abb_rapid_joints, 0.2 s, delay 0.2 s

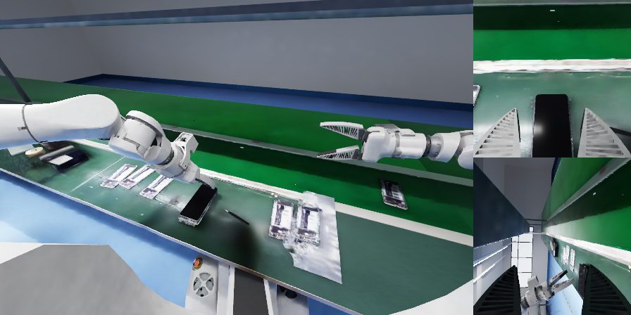R joints -40 -81 -54 -72 124 -71 43, 265 -244 273, 38 91 -16, 0 -18 -98, 107. L joints -1 80 98 -137 -121 37 50, 231 177 116, 48 -17 -86, -35 -94 -1, 99. Base. Camera -235 26 572, 81 2 -59, 2 -100 -1
T_ROB_R: MoveAbsJ [-40.0,-80.5,-54.2,-71.9,124.4,-71.1,43.4], vmax, fine, tool0;
T_ROB_R: g_MoveTo 107.1;
T_ROB_L: MoveAbsJ [-1.2,80.0,98.2,-137.2,-121.3,37.3,49.9], vmax, fine, tool0;
T_ROB_L: g_MoveTo 99.3;
Set_base [0.0,0.0,0.0];

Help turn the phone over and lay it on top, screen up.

T_ROB_R: MoveAbsJ [-39.3,-80.6,-55.1,-71.9,124.4,-71.1,43.8], vmax, fine, tool0;
T_ROB_R: g_MoveTo 108.6;
T_ROB_L: MoveAbsJ [-1.5,80.0,98.2,-137.3,-121.7,37.3,50.1], vmax, fine, tool0;
T_ROB_L: g_MoveTo 99.9;
Set_base [-0.2,0.3,0.0];
